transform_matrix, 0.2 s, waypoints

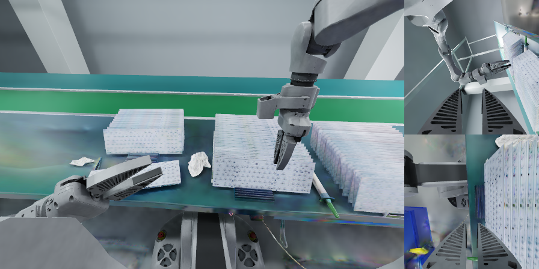R 127 -214 196, -17 2 -98, 98 -12 -17, 24. L -11 131 320, 34 -89 30, 33 -18 -93, 45. Base. Camera -235 26 569, 81 0 -59, 0 -100 0
right matrix: 0.120 0.978 -0.171 0.127 0.993 -0.119 0.020 -0.214 -0.001 -0.173 -0.985 0.196; gripper: 0.024
left matrix: -0.880 0.333 0.339 -0.011 -0.412 -0.179 -0.893 0.131 -0.237 -0.926 0.295 0.320; gripper: 0.045
base: 0.000 0.000 0.000

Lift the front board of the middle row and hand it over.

right matrix: 0.119 0.978 -0.172 0.127 0.993 -0.118 0.019 -0.215 -0.001 -0.173 -0.985 0.196
left matrix: -0.880 0.333 0.339 -0.010 -0.412 -0.180 -0.893 0.131 -0.237 -0.925 0.296 0.321
base: 0.010 0.001 0.002
